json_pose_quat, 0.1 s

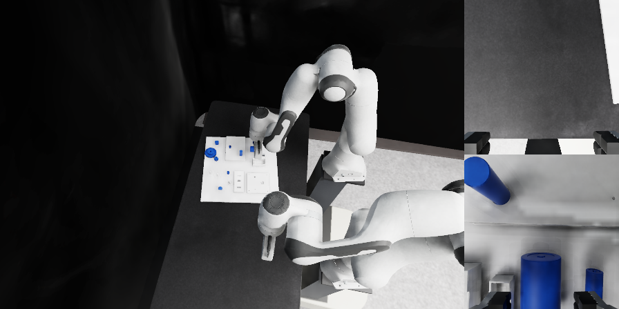R 423 -272 41, 0 -1 -100, 19 -98 1, 47. L 324 256 301, -4 0 -100, 0 -100 0, 78. Camera 400 562 1298, 10 -52 -85, -98 -18 0
{"right": {"position": [0.423, -0.272, 0.041], "rotation": [0.005, 0.995, 0.095, -0.003], "gripper": 0.047}, "left": {"position": [0.324, 0.256, 0.301], "rotation": [0.000, -1.000, -0.001, 0.020], "gripper": 0.078}}

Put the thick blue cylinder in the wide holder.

{"right": {"position": [0.425, -0.270, 0.034], "rotation": [0.002, 0.996, 0.092, 0.003]}}
